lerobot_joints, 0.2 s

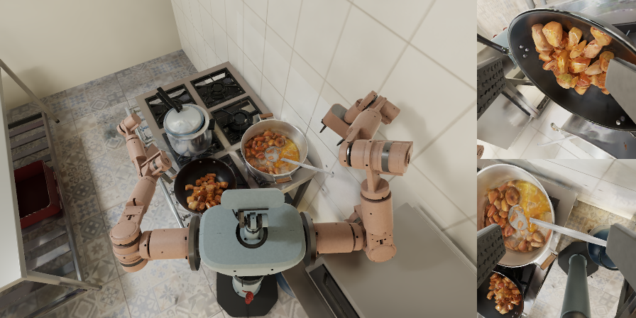R joints 61 107 51 92 43 66 0, 448 -374 456, 25 3 -97, -65 -73 -19, 82. L joints -152 -90 55 -41 0 134 -92, 421 375 187, -43 -58 -69, 85 0 -53, 82. Camera -199 32 1391, 51 0 -86, -3 -100 -2
{"right_j1.pos": 60.8, "right_j2.pos": 106.9, "right_j3.pos": 50.8, "right_j4.pos": 92.0, "right_j5.pos": 43.1, "right_j6.pos": 66.0, "right_j7.pos": -0.2, "right_grip.pos": 100, "left_j1.pos": -151.6, "left_j2.pos": -90.2, "left_j3.pos": 54.6, "left_j4.pos": -41.0, "left_j5.pos": -0.2, "left_j6.pos": 133.8, "left_j7.pos": -92.4, "left_grip.pos": 100}

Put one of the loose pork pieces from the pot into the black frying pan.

{"right_j1.pos": 60.8, "right_j2.pos": 106.9, "right_j3.pos": 50.8, "right_j4.pos": 92.0, "right_j5.pos": 43.1, "right_j6.pos": 66.0, "right_j7.pos": -0.2, "right_grip.pos": 100, "left_j1.pos": -156.1, "left_j2.pos": -87.2, "left_j3.pos": 49.2, "left_j4.pos": -29.9, "left_j5.pos": -4.6, "left_j6.pos": 133.2, "left_j7.pos": -102.6, "left_grip.pos": 100}
